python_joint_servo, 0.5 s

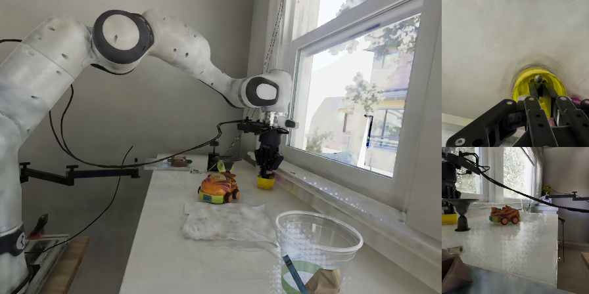R joints 17 32 -9 -79 5 109 -1, 694 124 38, -2 -1 -100, -17 99 -1, 13. Camera 306 -588 232, 30 95 -13, 95 -29 8
arm.servo_j([0.296, 0.556, -0.157, -1.374, 0.084, 1.899, -0.016])
arm.gripper.move(0.013)

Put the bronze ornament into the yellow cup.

arm.servo_j([0.297, 0.541, -0.156, -1.410, 0.084, 1.944, -0.021])
arm.gripper.move(0.001)
